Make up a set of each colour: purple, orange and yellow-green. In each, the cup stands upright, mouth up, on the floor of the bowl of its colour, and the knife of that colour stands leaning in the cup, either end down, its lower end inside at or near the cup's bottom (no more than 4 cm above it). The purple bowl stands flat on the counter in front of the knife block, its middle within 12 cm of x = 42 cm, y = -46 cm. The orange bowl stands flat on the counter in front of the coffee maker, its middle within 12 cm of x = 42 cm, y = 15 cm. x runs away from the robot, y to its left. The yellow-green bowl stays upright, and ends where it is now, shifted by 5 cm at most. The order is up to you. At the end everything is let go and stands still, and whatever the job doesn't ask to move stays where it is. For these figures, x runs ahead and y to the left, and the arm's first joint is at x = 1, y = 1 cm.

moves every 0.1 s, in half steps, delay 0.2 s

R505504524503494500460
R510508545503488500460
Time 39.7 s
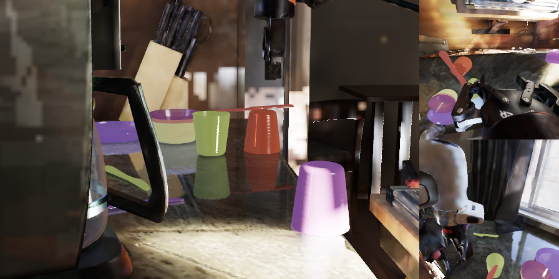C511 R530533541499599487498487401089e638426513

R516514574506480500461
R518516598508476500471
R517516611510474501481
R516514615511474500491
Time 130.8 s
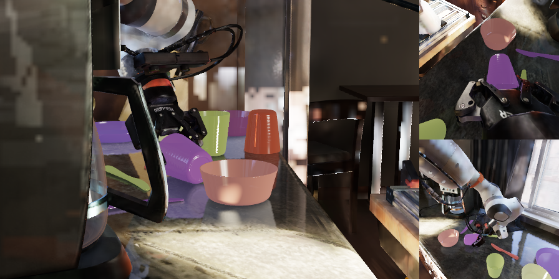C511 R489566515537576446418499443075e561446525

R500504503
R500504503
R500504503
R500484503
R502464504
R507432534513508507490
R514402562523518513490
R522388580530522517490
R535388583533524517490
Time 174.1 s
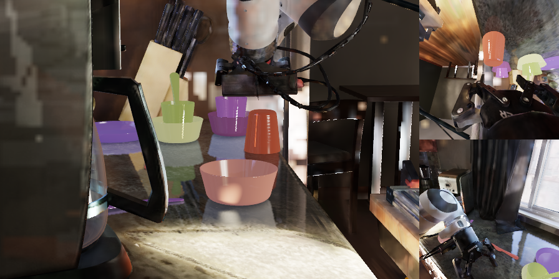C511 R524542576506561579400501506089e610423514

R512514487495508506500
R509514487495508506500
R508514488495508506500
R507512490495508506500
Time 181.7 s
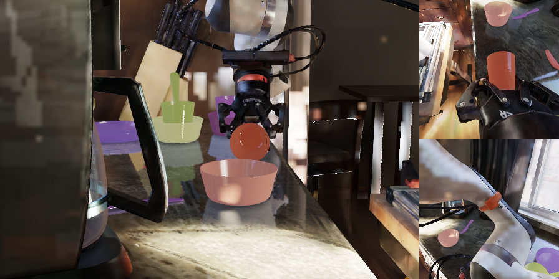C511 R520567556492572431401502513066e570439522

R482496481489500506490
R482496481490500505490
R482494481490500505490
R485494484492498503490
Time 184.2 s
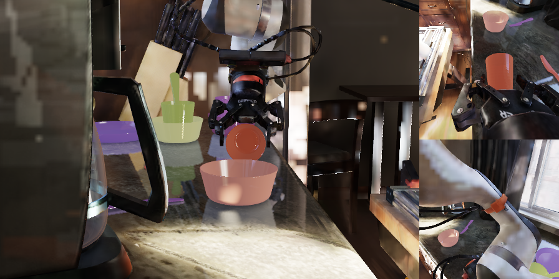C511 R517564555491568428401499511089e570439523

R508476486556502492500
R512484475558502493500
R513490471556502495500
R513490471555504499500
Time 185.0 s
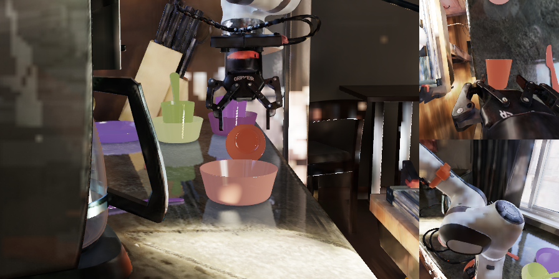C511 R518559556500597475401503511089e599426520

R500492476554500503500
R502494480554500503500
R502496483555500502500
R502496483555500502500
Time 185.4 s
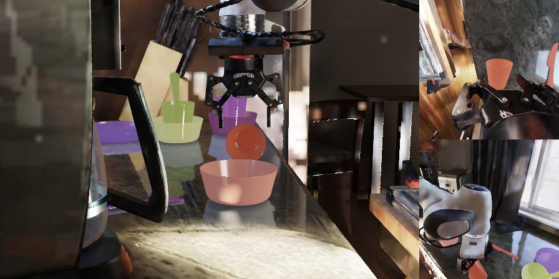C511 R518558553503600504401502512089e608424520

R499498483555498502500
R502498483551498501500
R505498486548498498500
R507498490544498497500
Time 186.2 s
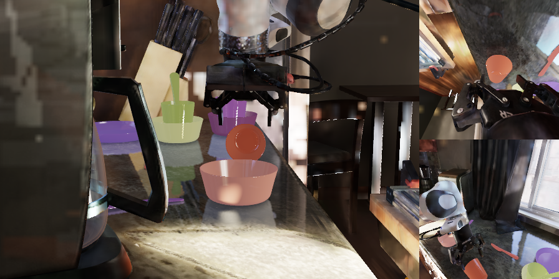C511 R518555550504587550401498512089e608424514

R497508500504496498500
R497508500504496498500
R497508500
R497508500
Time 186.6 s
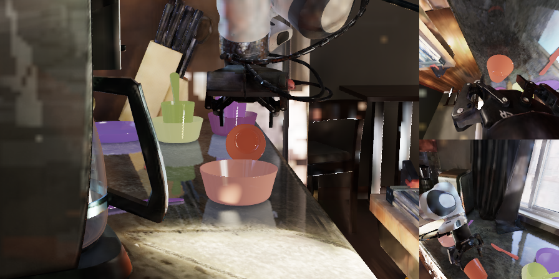C511 R518555551504585552401498512089e607424514

R497508497
R497506494
R497502494
R496500496
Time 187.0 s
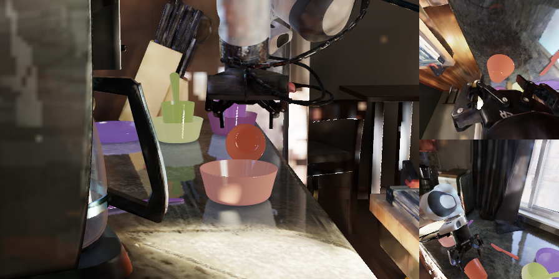C511 R518556551505585553401499511089e606424513

R496498499
hold
hold
hold
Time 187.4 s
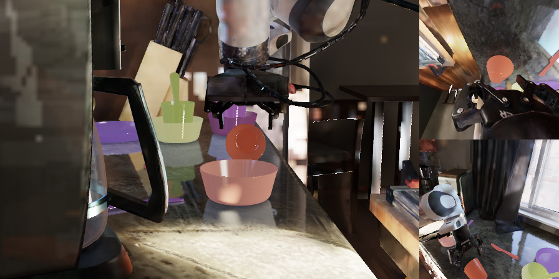C511 R518556550504585553401498511089e606424513

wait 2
R500522506500498500500
R500542511500496500500
R501562514
R502578515
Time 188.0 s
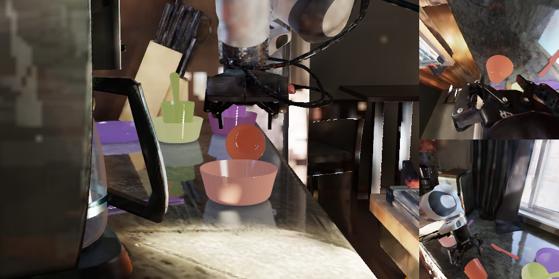C511 R517557551504584554401498510089e604424513

R503562511
R502542507
R499520504
R494508503494500503500
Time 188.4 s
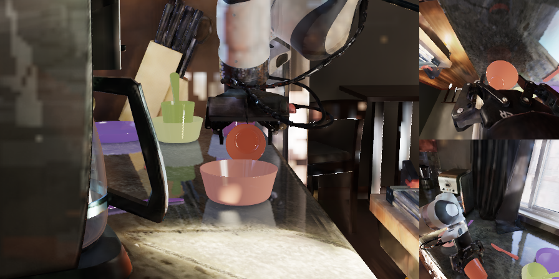C511 R518566553505583555400500509089e598425513

R494504503494500503500
R496504502494500503500
R499504501
hold
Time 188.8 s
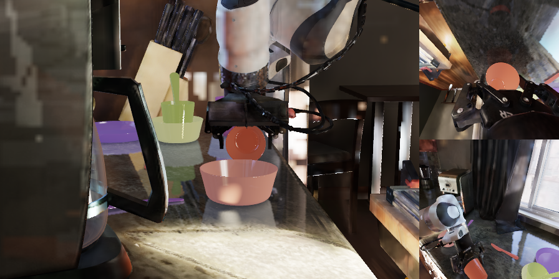C511 R518566553504584554400499510089e596425513

R501502499497498500460
R503502500499498499460
R504502498499498499460
R504502498500498500460
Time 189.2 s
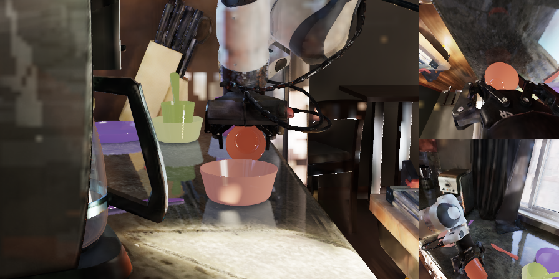C511 R517566553503585553401498510075e596425513

R504502498500498500460
R504502498500500500460
R504502498
R504502498
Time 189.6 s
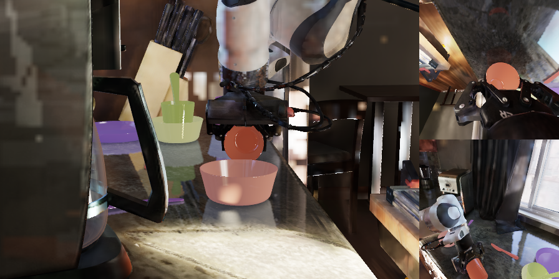C511 R517566553503585553400498509075e597425513

R504502498
R504502498
R506482497
R506462497499498499490
R503438481486492501490
R501416466475486501490
R501404449463482502490
R502400436455476502490
R504406425450474501490
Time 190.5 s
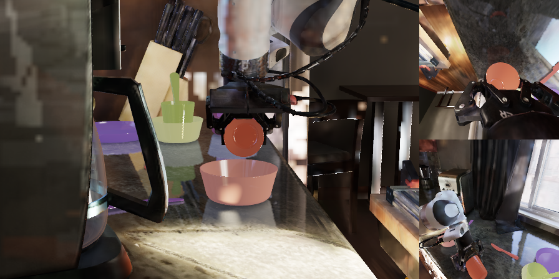C511 R516560550501589546400500503075e605424514

R504412416446472499490
R506420411447472495490
R509424408447472492490
R509428402449470488490
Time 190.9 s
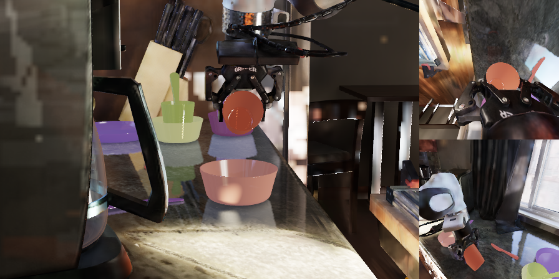C511 R515549541495597523401497490075e619424518

R504428401448470485490
R501432398447470484490
R498436395448470482490
R498442392448470480490
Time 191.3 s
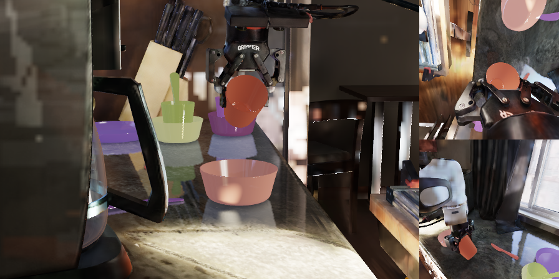C511 R516542529498600498403497476075e625425523

R498448390448470477490
R495458387449468475490
R491468389451468474490
R488480389453468471490
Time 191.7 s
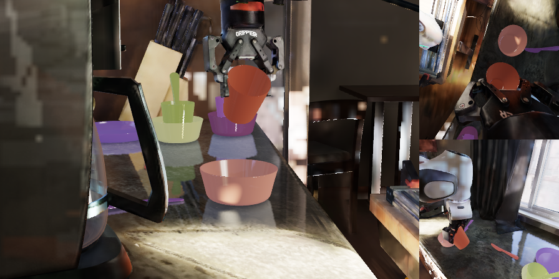C511 R516536515507596474407497463075e622425526

R486488392455468469490
R484498393456468468490
R482504402459468468490
R480502422471474473490
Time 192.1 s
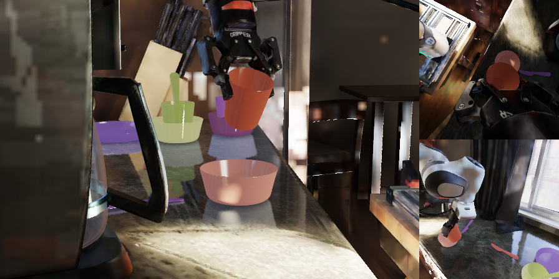C511 R517536501523587455413497451075e610425522

R479502432475478477490
R479498437476480478490
R483494438478482480490
R485488451482486484490
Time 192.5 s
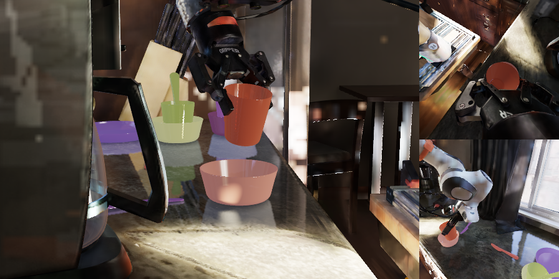C511 R517540492536577448419499442075e595426513

R485488454484488485490
R487484455484490488490
R488482454484490488490
R488482454484490488490
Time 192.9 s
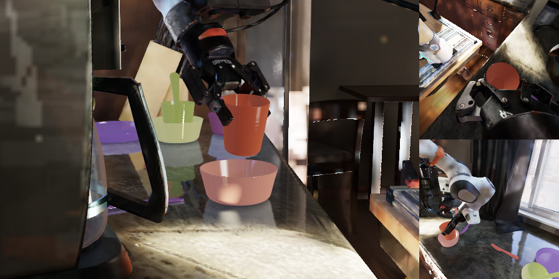C511 R516543489543572446422501438075e586428506

R488484454484490488490
R488484454484490488490
R488484457485492486490
R488480459488494489490
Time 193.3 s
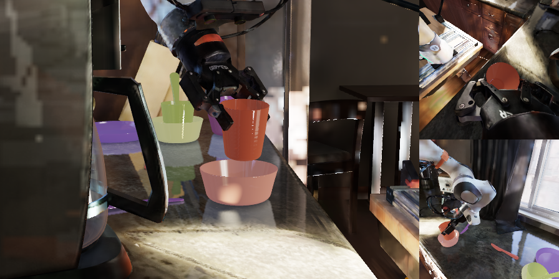C511 R516544487547569445424500435075e582430503

R487478464488496492490
R489474465490496493490
R490472466490498493490
R490470466490498493490
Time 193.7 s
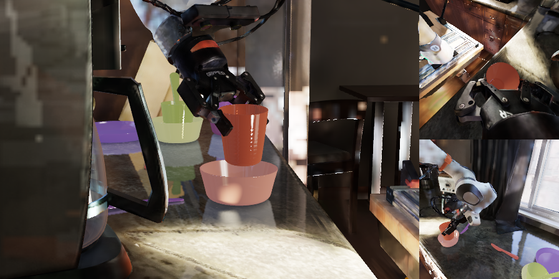C511 R516545486550567445425501434075e579432501

R490470466490498493490
R493476472493498496490
R496486480496498496490
R501492490
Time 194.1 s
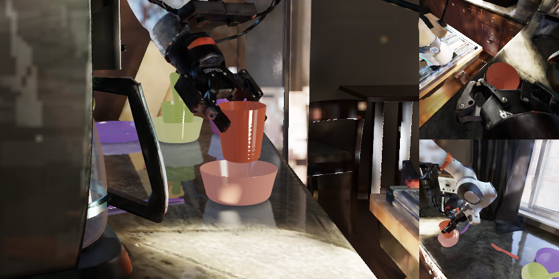C511 R515542483551565443425500433075e578432501

R503498497
hold
hold
hold
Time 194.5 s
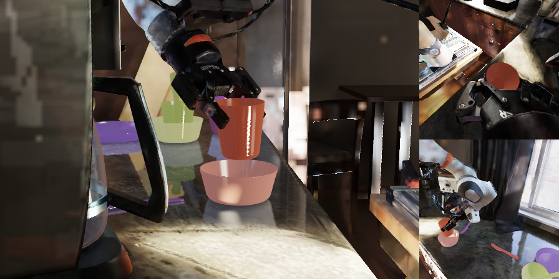C511 R515542482552563443426500433075e577433500

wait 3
R500522500497500503490
R497542500496500504490
R497556500495500506490
R499566504495500506490
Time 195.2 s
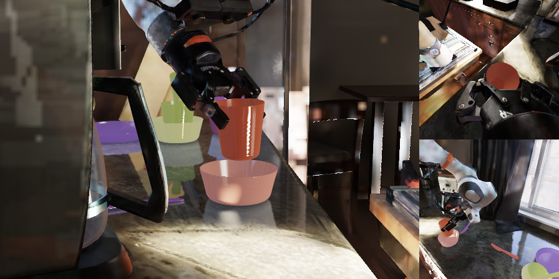C511 R514542482552563442425500433075e576434499

R499566504497498506490
R497558506500498506490
R496544504502498507490
R494536503502500507490
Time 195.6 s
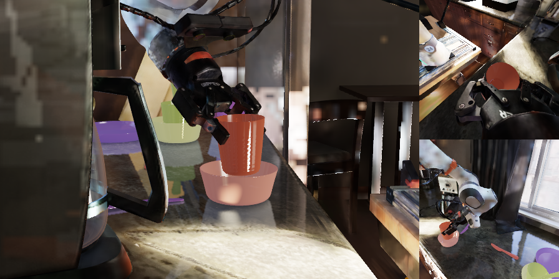C511 R515549482552561440425499433075e573436498

R494532503500500508490
R496532504500500508490
R497534506500498508490
R497536506500498506490
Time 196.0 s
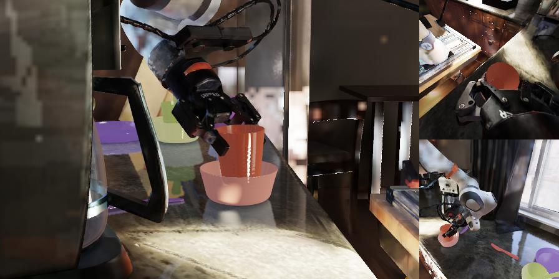C511 R514552481552561440425499433075e570437497

R499532504500500506490
R496528504502500507490
R495522506502500507490
R496518504500498508490
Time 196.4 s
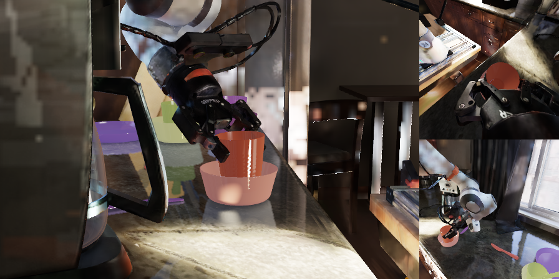C511 R515555481552561440425499434075e569438496

R496516504500498508490
R496516504500498508514
R499512504500500506514
R503508503500500503514
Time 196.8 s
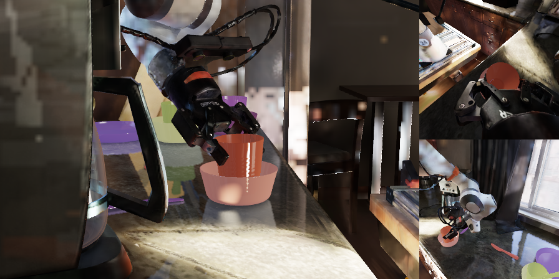C511 R514556482551562441426497433075e569438496

R501504501500500503507
hold
hold
R501496499
